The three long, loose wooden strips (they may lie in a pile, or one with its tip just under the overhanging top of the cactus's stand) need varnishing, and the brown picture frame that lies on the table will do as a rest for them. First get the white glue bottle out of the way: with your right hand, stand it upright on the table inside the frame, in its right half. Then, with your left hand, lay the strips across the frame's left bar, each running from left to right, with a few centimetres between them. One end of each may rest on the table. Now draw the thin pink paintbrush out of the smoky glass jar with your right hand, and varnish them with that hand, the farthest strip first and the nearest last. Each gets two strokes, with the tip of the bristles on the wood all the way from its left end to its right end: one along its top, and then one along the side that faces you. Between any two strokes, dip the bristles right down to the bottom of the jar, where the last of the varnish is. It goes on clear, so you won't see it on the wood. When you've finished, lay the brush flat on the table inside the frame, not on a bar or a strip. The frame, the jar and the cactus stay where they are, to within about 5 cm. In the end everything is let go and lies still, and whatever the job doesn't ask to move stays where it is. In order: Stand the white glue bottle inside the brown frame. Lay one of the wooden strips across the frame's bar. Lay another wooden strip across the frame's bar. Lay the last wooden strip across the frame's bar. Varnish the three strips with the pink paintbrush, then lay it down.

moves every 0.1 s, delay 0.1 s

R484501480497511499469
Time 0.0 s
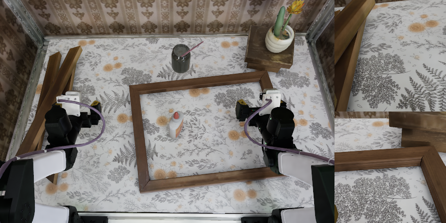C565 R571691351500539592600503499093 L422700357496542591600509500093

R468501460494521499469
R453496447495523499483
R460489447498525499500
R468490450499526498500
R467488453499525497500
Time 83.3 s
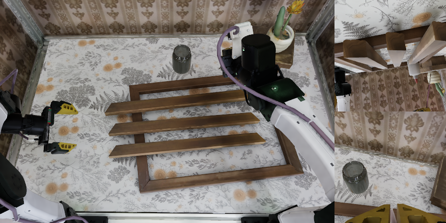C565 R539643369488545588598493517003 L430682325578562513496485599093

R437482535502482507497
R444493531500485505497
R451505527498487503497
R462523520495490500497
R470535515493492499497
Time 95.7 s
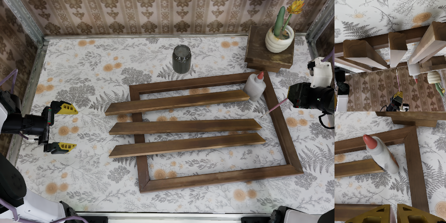C565 R589663345482575563597523500003 L430682325578562513496485599093

R495482502501495503497
R494489502501494504497
R494493502500494504497
R493495501500494504497
R492495501500495503497
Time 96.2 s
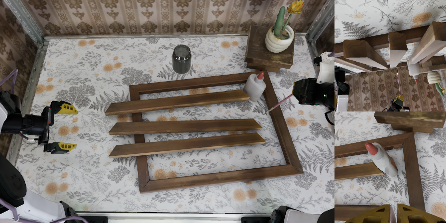C565 R590659345482575564597523500003 L430682325578562513496485599093

R492494501501495503497
R492493502501495503497
R493494502501495503497
R495497501501497502497
R497500499
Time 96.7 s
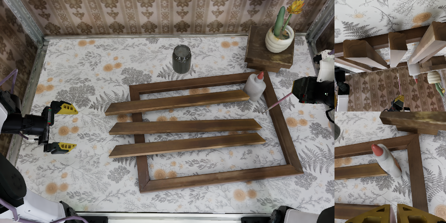C565 R589658345479574564597525504003 L430682325578562513496485599093

hold
hold
hold
hold
R477489518506500498497
R453478537512500496497
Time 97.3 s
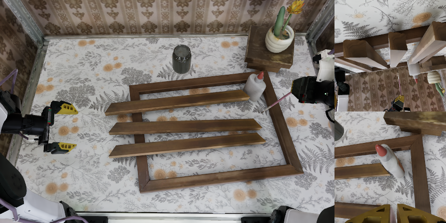C565 R588658346477574564597526505003 L430682325578562513496485599093

R436470547516498494497
R436464551519499494497
R445462553520502495497
R447462554521502495497
R445463553521502496497
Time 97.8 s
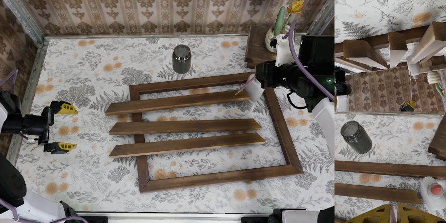C565 R557650359472566570596517523003 L430682325578562513496485599093

R443463552521501496497
R443462551521501497497
R442462550522500497497
R443464548521500498497
R445467546520500498497
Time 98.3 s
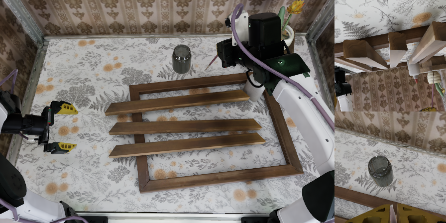C565 R533643373468556576594508534003 L430682325578562513496485599093

R453478541516501499497
R461490537513501499497
R474505531508502498497
R482515529505503498497
R488521525503504498497
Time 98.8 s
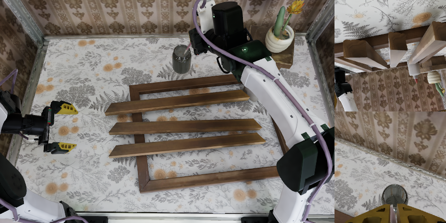C565 R516645385465551579592503539003 L430682325578562513496485599093

R490523523502504498497
R489528522500503497497
R488527523500503497497
R489525521500503497497
R490524518500503497497
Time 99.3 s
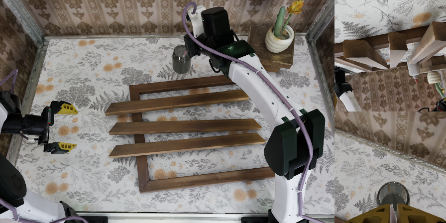C565 R514658392467557576592502538003 L430682325578562513496485599093

R492520515500502497497
R492515513501502497497
R493510511502502498497
R494506509502502498497
R494503508503503499497
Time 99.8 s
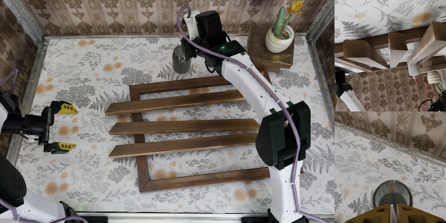C565 R512667396469561573592502538003 L430682325578562513496485599093

R495500507503503499497
R495500506503503499497
R495499506503502499497
R495499506503503499497
R495499506503503499497
R496500505503502499497
